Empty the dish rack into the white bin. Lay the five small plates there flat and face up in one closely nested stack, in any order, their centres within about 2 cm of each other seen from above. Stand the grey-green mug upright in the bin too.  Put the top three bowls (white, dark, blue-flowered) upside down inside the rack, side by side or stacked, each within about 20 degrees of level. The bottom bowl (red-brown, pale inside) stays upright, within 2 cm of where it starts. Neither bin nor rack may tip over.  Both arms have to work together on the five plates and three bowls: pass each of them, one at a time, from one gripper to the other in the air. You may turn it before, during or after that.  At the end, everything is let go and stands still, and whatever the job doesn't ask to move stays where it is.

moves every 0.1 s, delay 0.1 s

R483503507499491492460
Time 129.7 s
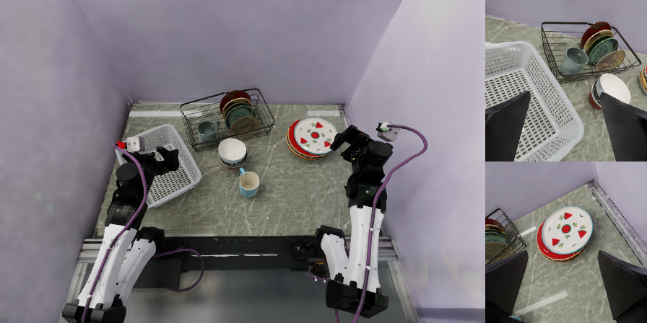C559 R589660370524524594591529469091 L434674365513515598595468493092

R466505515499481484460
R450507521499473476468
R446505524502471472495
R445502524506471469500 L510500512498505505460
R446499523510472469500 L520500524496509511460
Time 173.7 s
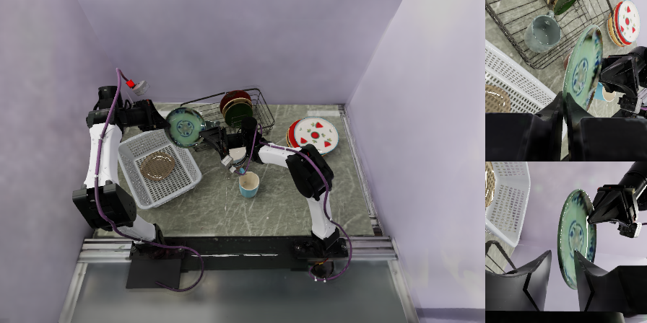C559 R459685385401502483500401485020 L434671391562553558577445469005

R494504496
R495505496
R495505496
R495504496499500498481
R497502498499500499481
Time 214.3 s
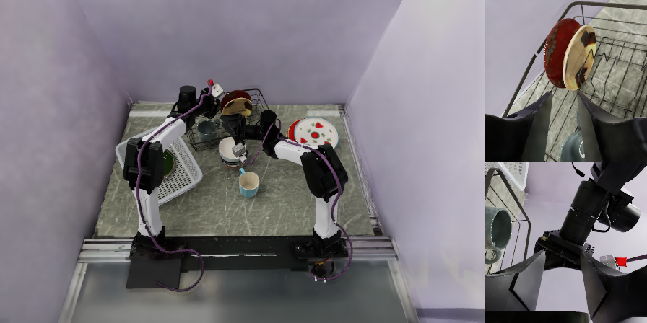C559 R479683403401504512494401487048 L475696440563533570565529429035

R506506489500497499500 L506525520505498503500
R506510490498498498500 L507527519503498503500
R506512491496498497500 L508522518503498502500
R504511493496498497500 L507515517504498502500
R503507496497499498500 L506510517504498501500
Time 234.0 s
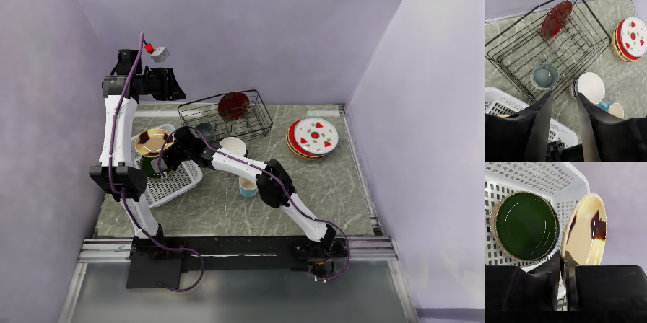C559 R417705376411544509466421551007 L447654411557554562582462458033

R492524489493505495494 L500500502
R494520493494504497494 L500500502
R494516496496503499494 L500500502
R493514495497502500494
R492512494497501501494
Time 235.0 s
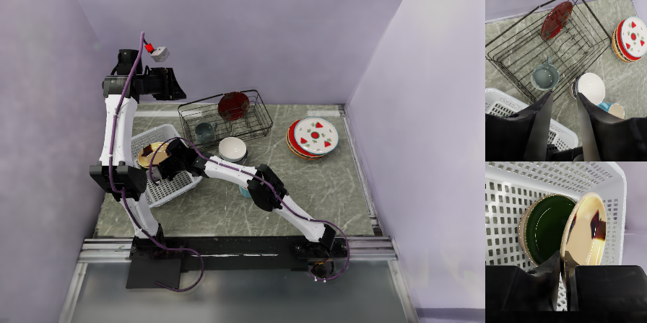C559 R415717372415551510463427558007 L447655412557554562582462458033

R492507495
R494507495
R495506495
R495504495
R495504495
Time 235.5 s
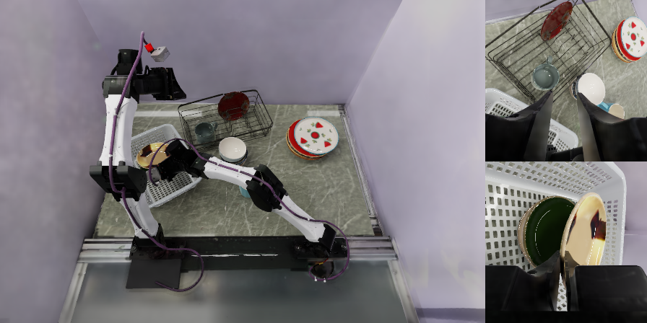C559 R415718372414550510464427557007 L447655412557554562582462458033

R495505495
R496505495
R497505496
R499504498
R500503500
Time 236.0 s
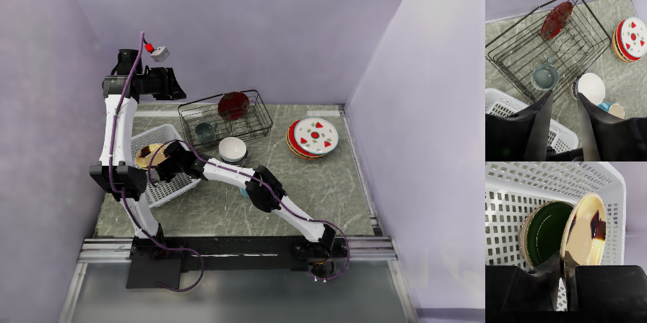C559 R413719371414549510465427559007 L447655412557554562582462458033

hold
R501501501
R502501501
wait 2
R501498501
R500496502
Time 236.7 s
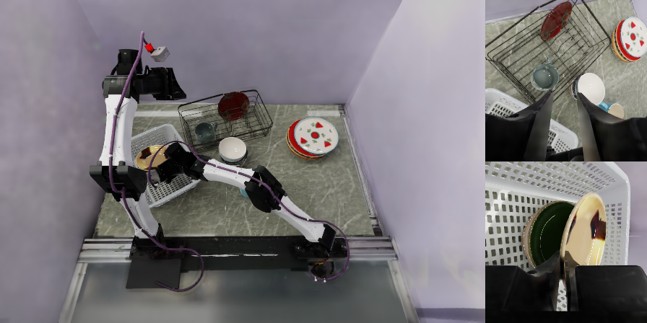C559 R413720371414550510465427559007 L447654412557554562582462457033

R500496501
R500497501
R500497501
R500497501
R500497501
R500497501
R500497501
R500497500
R499502500501500498494
R498508500502501496494
R497513501503502494494
R497520500504503492494
R498525497504502491494
R499527494504501491494
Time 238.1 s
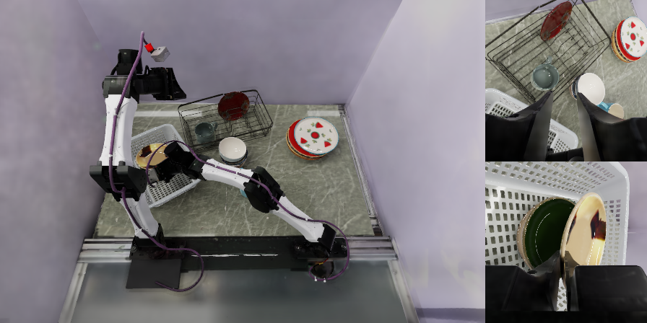C559 R412722373416552514464427558007 L447654412557554562582462457033

R500522494503501492494
R500516496503500494494
R500508499503500496494
R499504499503500498494
R499505499501500497514
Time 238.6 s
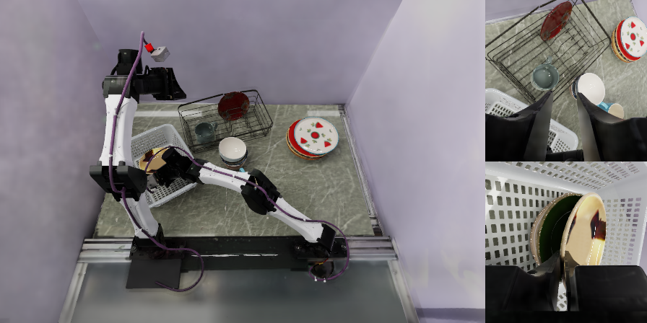C559 R413727372419557516461428557007 L447654412557554562582462457033

R498507499500499497505
R498509498498499496509
R501518496496499494500
R505526494494499491507
R508531493493499490500
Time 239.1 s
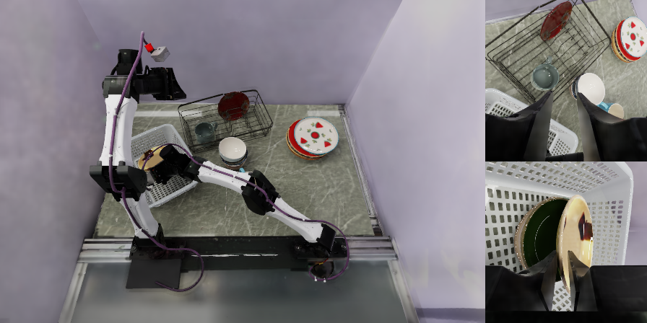C559 R410722373417554517463426556017 L447654412557554562582462457033

R510530491492499489505
R511528489491499489500
R512525486489499490500
R514524484488499489500
R517525481486499488500
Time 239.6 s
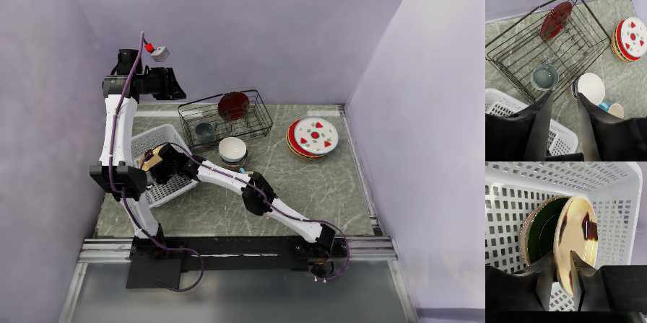C559 R411724372420558515459430558022 L447654412557554562582462457033

R518522480485500488500
R518522479485500489506
R519523479485500489506
R518513479488499491500
R518504478490499492500
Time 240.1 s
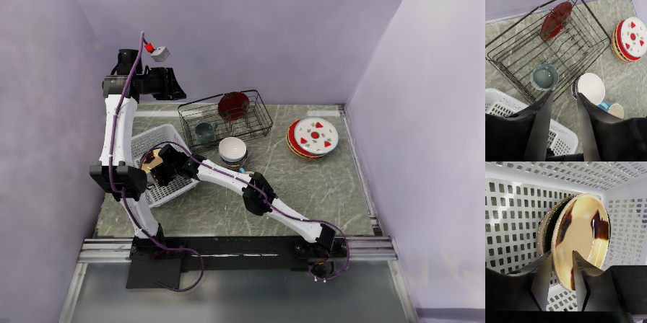C559 R414727369424564509455438564028 L447654412557554562582462457033

R521485482493499495521
R520460486497498500521
R519448489499498504514
R519446499502497508500
R520455507504496508500
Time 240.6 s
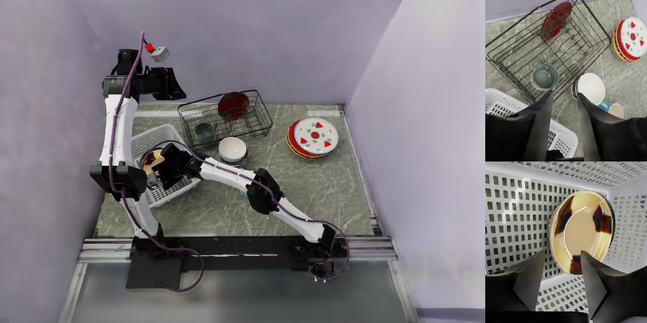C559 R419716365423563508455438564048 L447654412557554562582462457033

R522468513504495507500
R525474521506495507500 L503509512503502501500
R527475523507495507500 L507518523507504502500
R525473520508494508500 L509526532509505502500
R523467519510494509500 L511535536510506503500
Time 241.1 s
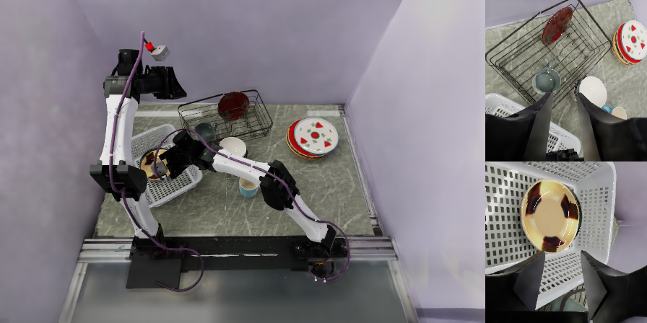C559 R427704374416553512462427556048 L447657416557552563582464455033

R524466518511493510500 L513534539513507504500
R524469517511494509500 L513531539515508504500
R526473518512494508500 L514531539516508504500
R527475518512494508500 L514532538517508504500
R527479515512494507500 L514532535517508504500
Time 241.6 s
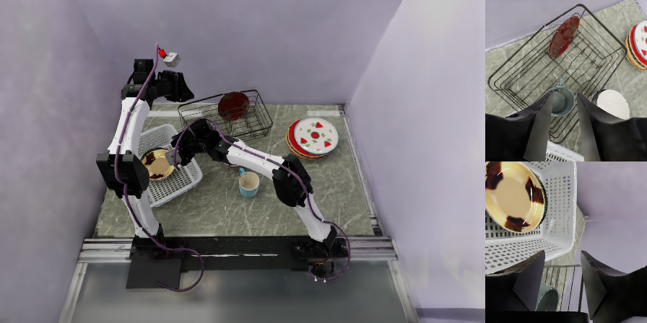C559 R435691385409538517471413541048 L451670428560545566579473446033

R528482515512495506500 L515533534518508504500
R528483514513495506500 L516534533519509504500
R527485512513495506500 L515533531518508504500
R528490512513495505500 L517535530518508504500
R529493512514495505500 L517536529518508504500
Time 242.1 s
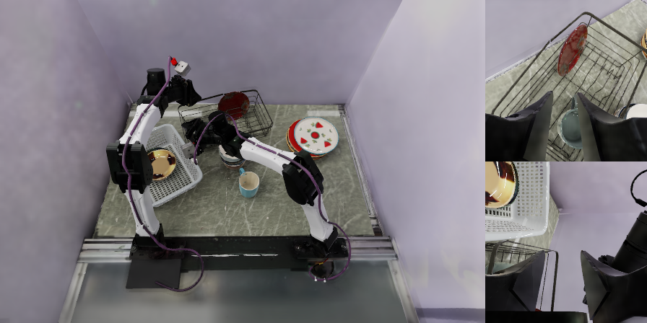C559 R445683393405525520480405524048 L456683439565536567575485436033

R528496511513496505500 L518535526518507504500
R529500509514496504500 L519537525517507504500
R528502508514496504500 L520536523517506504500
R527503506514496504500 L519533521516506504500
R520503502510497503500 L515525515512504503500
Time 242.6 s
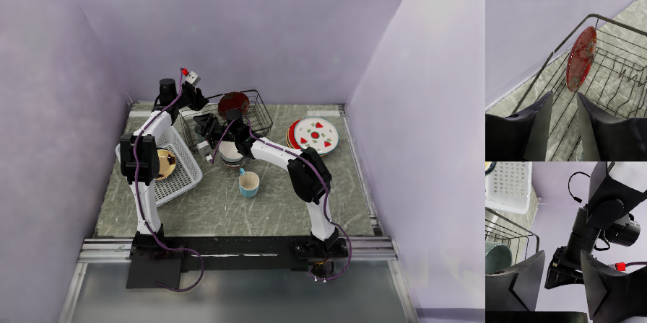C559 R455682400404514523487401505048 L462697449569526568570499429033

R517504500508497502500 L513520513509503503500
R515504497507497501500 L512515511507502502500
R515507497506497500500 L512513511506502502500
R516510498504498499500 L512512511506502502500
R514510498502499499500 L511507511506501501500
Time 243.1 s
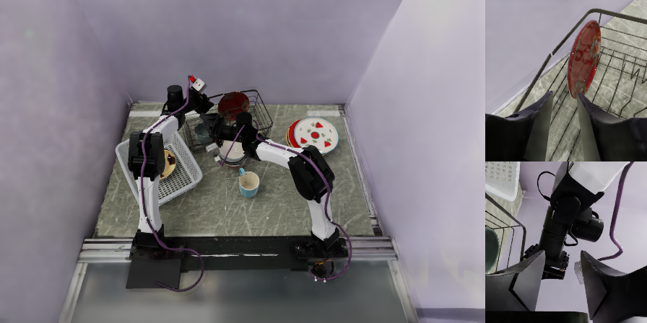C559 R460682402403507523491401492048 L466705453571523567568504427033

R512510497501499499500 L509503510505501501500
R510510497500498498500 L508502509505500501500
R511511498500498498500 L508502508504500501500
R511512498500499498500 L508505507504500501500
R511515498 L507505508503500502500
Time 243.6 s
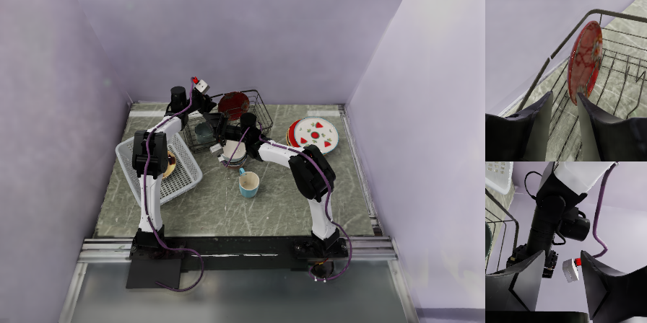C559 R463681403403503523494401485048 L468707455572521566567507426033

R508516497497499497500 L505505506503500502500
R506515497496499497500 L503502505503499502500
R505515497496499496500 L502501503
R505517497495499496500 L502501503
R505518497494499496500 L502501503
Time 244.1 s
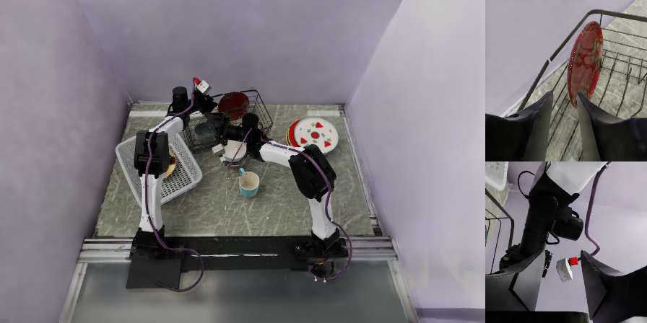C559 R463680403403501522495402482048 L469708456572520566566508426033

R505518497494500496500 L502502503
R505516498494500496500 L501502502
R503510498495500497500 L500502502
R501504499497500498500 L499502502
R501502499 L498501501
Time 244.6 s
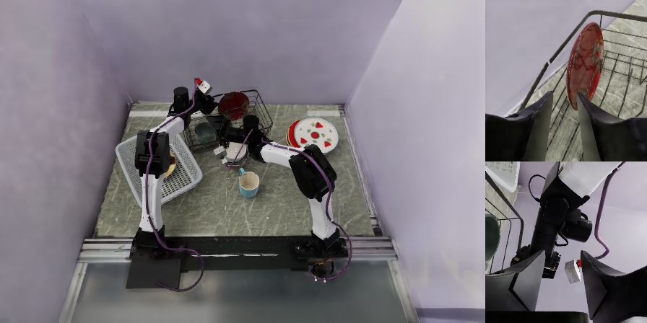C559 R465684402403505522492401486048 L470708457571520567567510426033

R500503500 L499502501
R500503500
R500503500
R500502500
hold
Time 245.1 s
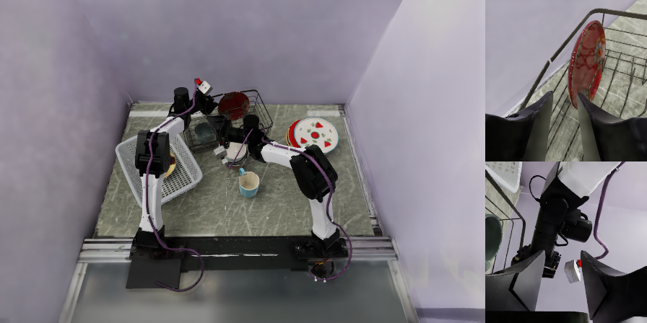C559 R465685402403506522491401487048 L470708457571520568567510427033

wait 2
L501500499
L502502498
L504504498
L506506498
L508508500
L509511503
L509513505
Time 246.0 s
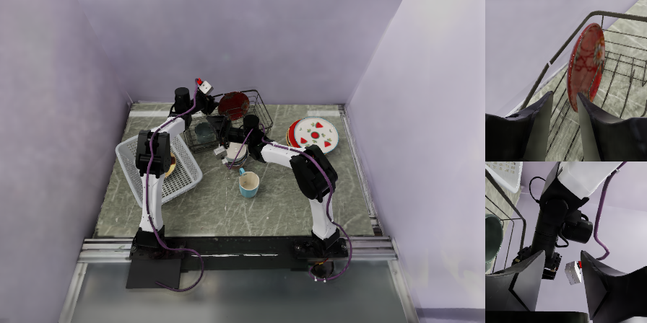C559 R465685402403506522491401487048 L471709457571520567567511426033

L509510508
L508508507
L509506507
L508507506
L508508506
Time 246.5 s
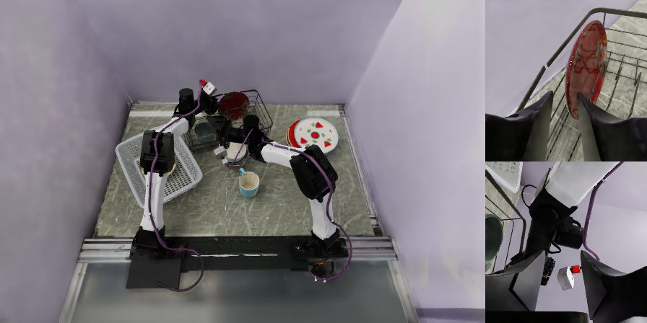C559 R465685402403506522491401487048 L474712461571519568567512426033

L507509505497499499500
L506510504497499499500
L505510502496499499492
L504509501496499499492
L503506500496499499480
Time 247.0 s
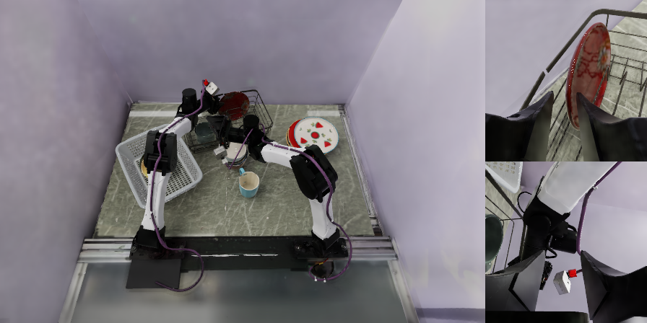C559 R465685402403506522491401487048 L476714463571518568567513427027

L502505499496499499485
L502504498496500499490
L501504499497499499500
L500504499497499499500
L499504499497499499500
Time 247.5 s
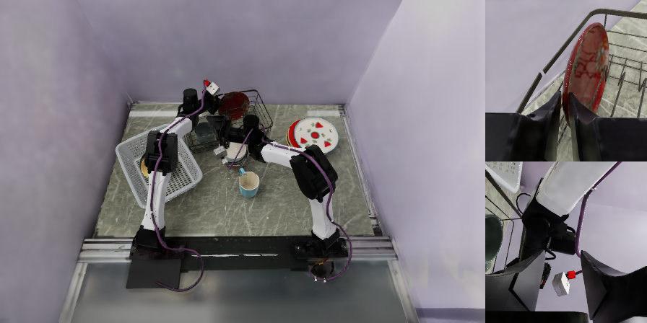C559 R465684402403506522491401487048 L477714463571518568567512426013

L500504499497499499487
L500504499498500500487
L498503500499499500493
L499503500499500501494
L498503500499500501494
